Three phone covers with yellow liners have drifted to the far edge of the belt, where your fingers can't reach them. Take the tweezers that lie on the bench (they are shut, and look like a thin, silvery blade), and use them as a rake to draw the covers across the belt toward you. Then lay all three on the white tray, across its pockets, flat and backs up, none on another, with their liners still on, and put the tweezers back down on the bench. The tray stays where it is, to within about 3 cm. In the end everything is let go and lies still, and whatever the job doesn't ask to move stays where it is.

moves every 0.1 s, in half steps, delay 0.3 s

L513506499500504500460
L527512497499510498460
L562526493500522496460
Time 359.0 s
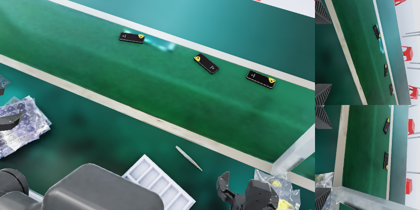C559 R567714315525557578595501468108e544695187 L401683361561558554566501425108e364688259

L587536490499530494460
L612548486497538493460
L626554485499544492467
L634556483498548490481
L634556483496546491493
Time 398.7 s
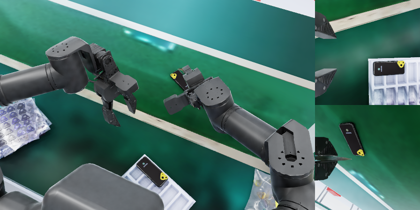C559 R527719418492564577453430553009e565643291 L474718364522595479430500429061e384658342

R495498504489500494492e483504507
R497492503494500496492e493506503
R497496503
hold
hold
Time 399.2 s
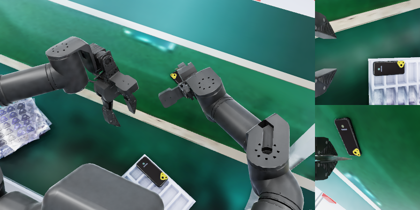C559 R525720420494569572450436558009e557645295 L474718364522595479430500429061e384658342

R496500500
R496500500
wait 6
R495512504
R491522510503500503493
R495526504501500502493
R503526497
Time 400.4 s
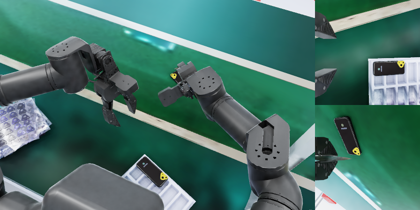C559 R525721420494569572451435558009e556646295 L474718364522595479430500429061e384658342

R508508492491500495493
R510498487485498491493
R513484486483500490493
R516482482482500488493e497486503
R520482476479500487493e499486503
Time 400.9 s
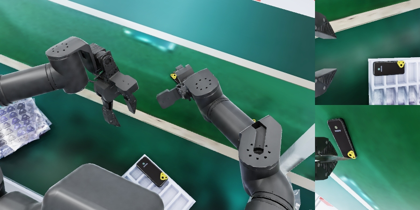C559 R524724419495573568449440561009e554647296 L474718364522595479430500429061e384658342

R521482473478502490493
R530484463483500490493
R532488453487500490492
R546498434493502494492
R547500423
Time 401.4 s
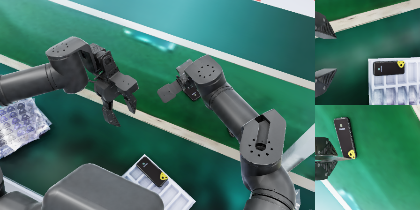C559 R528721412503585553443458571009e556643296 L474718364522595479430500429061e384658342

R542504436
R527502458e545504468
R508486483e520502485
R500472500
R495460509
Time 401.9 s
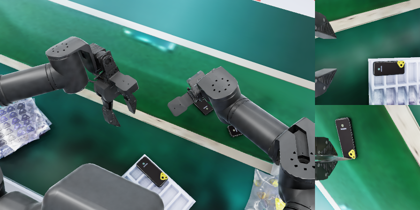C559 R538721397506586551442461572009e569638288 L474718364522595479430500429061e384658342

R496458511
R497474508
R500490504
hold
hold
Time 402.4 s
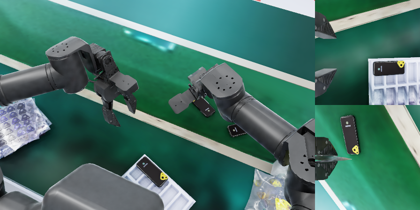C559 R537714398506586551443461572009e571636287 L474718364522595479430500429061e384658342

hold
R502490495499502503492
R502482490500504504492
R504490470507518517492
R503504446511528530492
R501522417512538543492
R502522403515546550492
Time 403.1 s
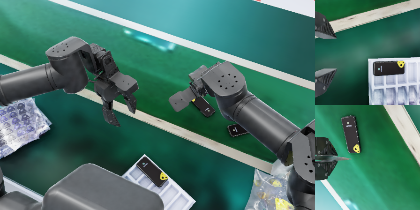C559 R538711396505585553450456575009e575638282 L474718364522595479430500429061e384658342

R498526394514546553492
R500528393515548555492
R500526393515548555492
R501528393514548553492
R502526394514550553492
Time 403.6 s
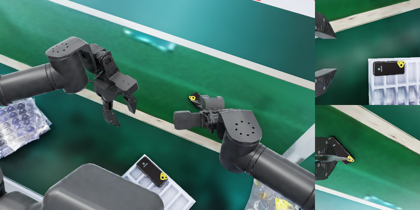C559 R539715373493575566507434575009e589651260 L474718364522595479430500429061e384658342

R503528392514550553492e495570367
R506530393514550553492e490550361
R505534391513550555492
R509534389512550554492
R508536388511548552492
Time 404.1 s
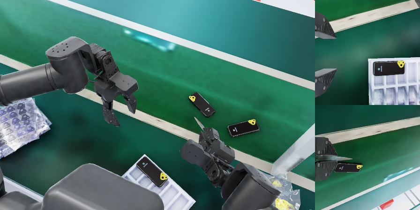C559 R540720348493558581568443546009e592666230 L474718364522595479430500429061e384658342

R506540388511548552492
R504542387512548554493
R503554401508540544492
R499564413503532536492
R497558449501518522492
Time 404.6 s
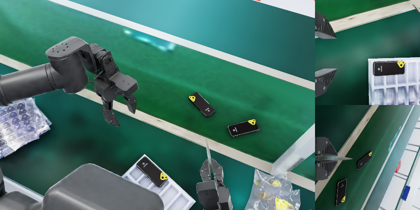C559 R543723323508542590599483499009e589667206 L474718364522595479430500429061e384658342

R496554476499506507492
R499538494
R498532496
R499520498
R498514496e489508490
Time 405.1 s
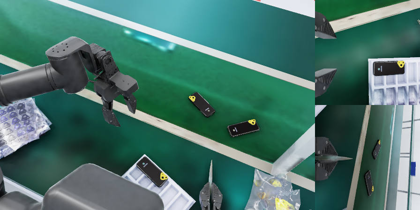C559 R543736312514542590599499484009e584671199 L474718364522595479430500429061e384658342

R498510496498500501521e492506491
R499510494498500501521
R500506496498500501516
R500502500500500500507
hold
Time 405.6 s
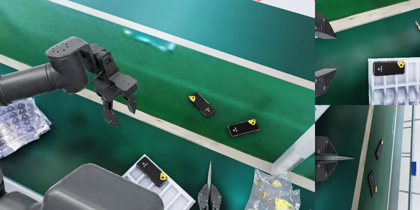C559 R543739312514542590599500484022e582673198 L474718364522595479430500429061e384658342

hold
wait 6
R500484500
R500470500
R507456512492490492536
R517452523485482485536
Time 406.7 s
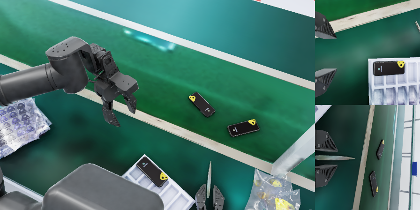C559 R543738312514542590599500485028e584671199 L474718364522595479430500429061e384658342

R532454549479468472527
R538474562473456464511
R550476574472452460500
R553480577471450458500
R556476585473450457500
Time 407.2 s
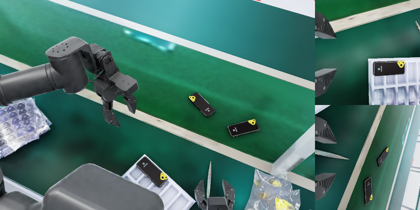C559 R547733319502558582598482510063e591662205 L474718364522595479430500429061e384658342

R558480584471454458500
R552478584472456460500
R544482577473456462500
R543488573470454461500
R547494573467452460500
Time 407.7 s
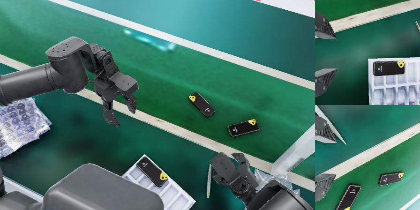C559 R560733335495582557570462561064e594661224 L474718364522595479430500429061e384658342

R550494574468450457500
R556494574468450455500
R555496572464450457500
R557496571464450457500
R552494565470456461500e447474595
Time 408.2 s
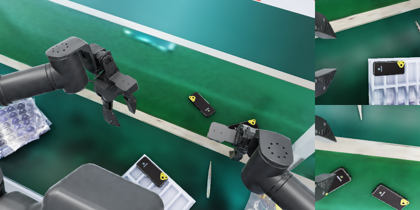C559 R570733352507596529520470594064e592654253 L474718364522595479430500429061e384658342

R547496558474462465500
R530500539482474477500
R520498526489484485500
R511498510495494493500
R503498503
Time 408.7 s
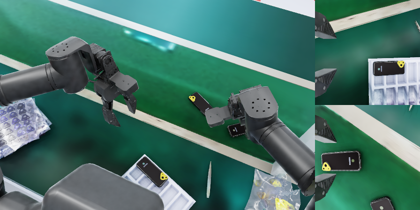C559 R581733367530595510477497597064e582647275 L474718364522595479430500429061e384658342

hold
hold
hold
R502514499
R502528499
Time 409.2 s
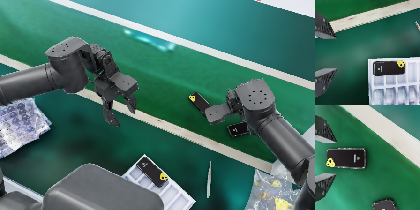C559 R582732368533594509474500597064e578647279 L474718364522595479430500429061e384658342

R499544498
R498552496
R498540496
R501526497
R500510500499500498472
R499506498499500498472
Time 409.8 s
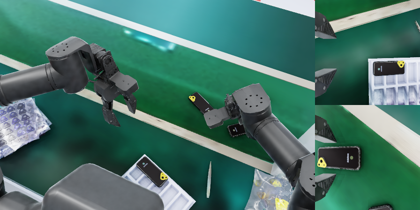C559 R582741368533594508475500597064e577650280 L474718364522595479430500429061e384658342

R500502500500500500479
R501504497500500500491
R500504496500500500491
R500504496500500500491
R501504497
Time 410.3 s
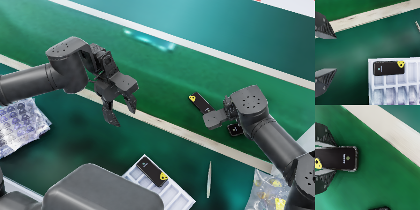C559 R582742369533594509474500597046e576651281 L474718364522595479430500429061e384658342

R501504497
R501488497
R501472497
R484452487500488500490
R465440480503476501490
R436454454503452501490
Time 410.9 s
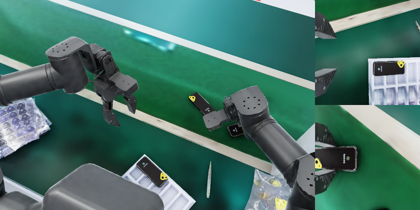C559 R582741367533594508474501597046e579649278 L474718364522595479430500429061e384658342

R411470432502432499490
R398486416500426500490
R395490413500424500490
R395492413500422500490
R395490413501422502490e522496456
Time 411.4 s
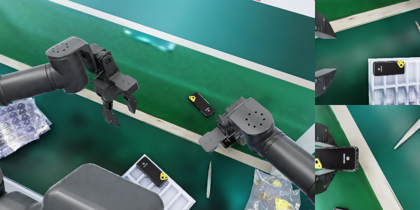C559 R564733353526594522433501575046e588643267 L474718364522595479430500429061e384658342

R397490414501424502490e515502465
R393492413503424501490
R391492414503424501490
R394492411500424500490
R395492415502424499490
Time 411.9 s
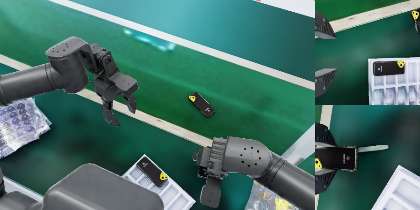C559 R536733329504594533401500512046e594641257 L474718364522595479430500429061e384658342

R393492413502422499490
R402494420502428499490
R413492431503436501490e476514545
R441494454501456502490e479516533
R458494474501474502490
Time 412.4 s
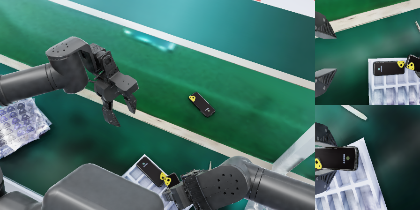C559 R509733305482594528416500446046e592641261 L474718364522595479430500429061e384658342

R482494493502488499490
R491494500
R498496505
R499496507
R501494506
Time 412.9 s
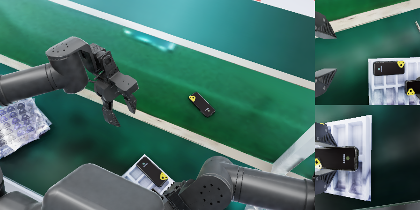C559 R501732298476594522430499429046e588642268 L474718364522595479430500429061e384658342

R501494506
R500496504
hold
hold
hold
hold
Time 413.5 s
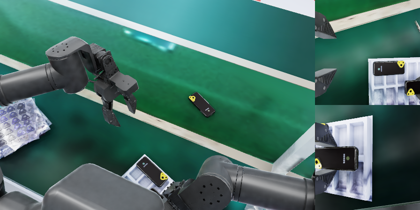C559 R501732298476594523430500428046e588643268 L474718364522595479430500429061e384658342

hold
R499516503
R500532504
R500534500
R498528496
R498516496500500500517
R498508496498500501517
R499504498498500501514
R502502499500500500506
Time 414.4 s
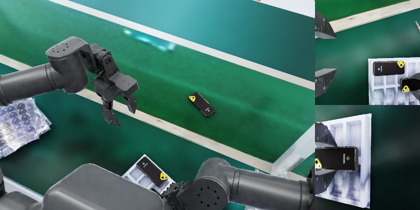C559 R501738299476594524430501428048e587645268 L474718364522595479430500429061e384658342

hold
hold
hold
hold
hold
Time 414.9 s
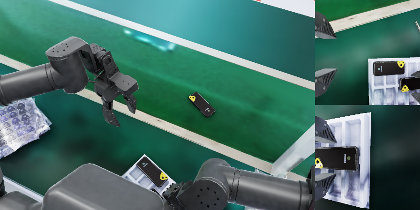C559 R501738299476594524431500428061e588645268 L474718364522595479430500429061e384658342

hold
R499486498
R499472498
R508458525
R518452547503502501500
R537464591506506504500
R549480618508506503500
R559492636509508500500
R557498637506508504500e491510515
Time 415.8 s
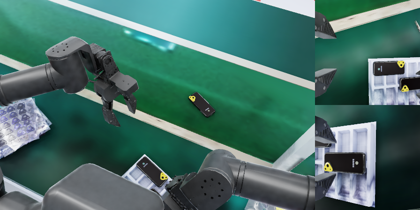C559 R503730306474594523431498428061e588641268 L474718364522595479430500429061e384658342

R559502636506510504500e486514519
R555504633506510504500
R555502631506508504500
R556500635506508504500
R558502634506508504500
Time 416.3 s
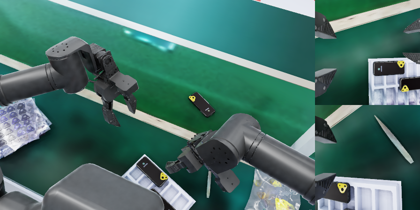C559 R519730340473591530426500433061e585640272 L474718364522595479430500429061e384658342

R558504634506508504500
R559504631506508504500
R559504631505508502500
R551504613505508502500
R541506595505506502500
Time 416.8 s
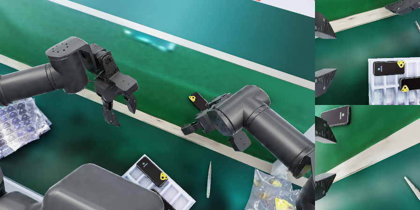C559 R533731374470588536423499437061e575640283 L474718364522595479430500429061e384658342

R529506562
R516504537
R507502517
R502500506
hold
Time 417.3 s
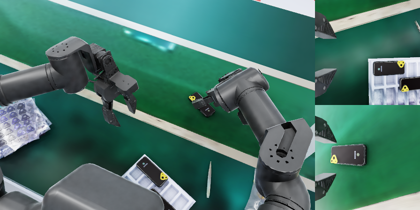C559 R542732395470587539420500439061e559643294 L474718364522595479430500429061e384658342

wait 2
R501514502
R501528502
R499544498
R497550499
R497540499
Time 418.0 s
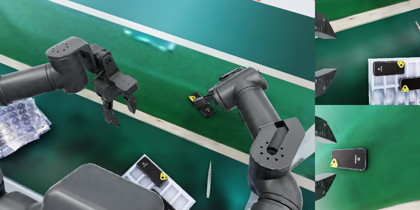C559 R543734395470587540420500440061e556646296 L474718364522595479430500429061e384658342

R497526499
R500508500500500500475
R500502500500500500475
R497502499500500500481
R498500496500500500491
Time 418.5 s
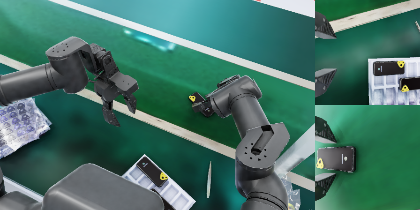C559 R543742396470587540420500440057e552651296 L474718364522595479430500429061e384658342

R498500496500500500491
R498500496498500501491e496506500
Re498502501
hold
R498488501
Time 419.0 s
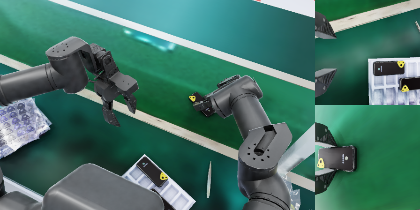C559 R543741395470587540421501439046e553650296 L474718364522595479430500429061e384658342

R498474501
R492458491
R484448483
R456454449503496501490
R434466422
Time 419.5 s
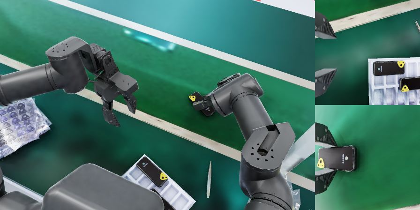C559 R542738394471587539420500440046e557648294 L474718364522595479430500429061e384658342

R419480398499492503490
R413486394499490503490
R412492392501492502490
R411496390501494502490
R412496388499492503490
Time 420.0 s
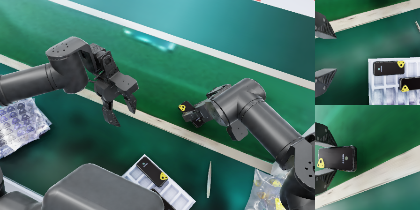C559 R527731374470587539422501437046e574643284 L474718364522595479430500429061e384658342

R412496388499492503490
R414498391501492502490
R413498390498492501490
R413498390498494501490
R412496392501494502490
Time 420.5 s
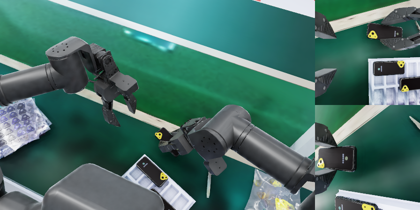C559 R505731346467587538425501433046e581648276 L474718364522595479430500429061e384658342

R412498388499492503490
R411500386499492503490e480548504
R422500401499492503490e475550507
R426500410497492503490
R451498443
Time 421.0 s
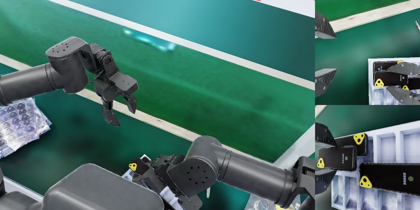C559 R484731318467587537428502431046e580655275 L474718364522595479430500429061e384658342

R467500460
R487500484
R494500492
hold
hold
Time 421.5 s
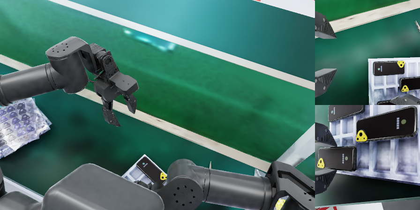C559 R473731304464587534431500428046e575662276 L474718364522595479430500429061e384658342

hold
R500516500
R500532500
R501534497
R501528497
R502516499500500500517
R503506501500502500517
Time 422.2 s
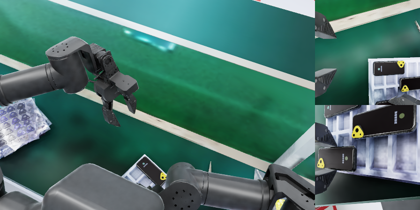C559 R473735304464587535431500428046e575664275 L474718364522595479430500429061e384658342

R501500502500502500514
R500500500500500500506
hold
hold
hold
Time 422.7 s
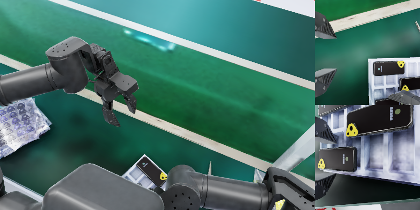C559 R473737304464587535430500428061e575665274 L474718364522595479430500429061e384658342

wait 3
R500484500
R500468500
R518440507
R538422512
R569426523
R586436524
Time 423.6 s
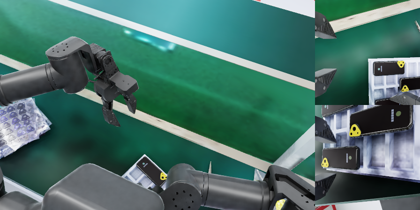C559 R474731303464587533431499428061e578662273 L474718364522595479430500429061e384658342

R572456519
R546470515
R520486506
R509492505
R501496502
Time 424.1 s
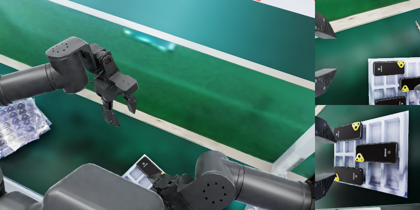C559 R490718306464587534431500428061e587651267 L474718364522595479430500429061e384658342

hold
hold
hold
hold
hold
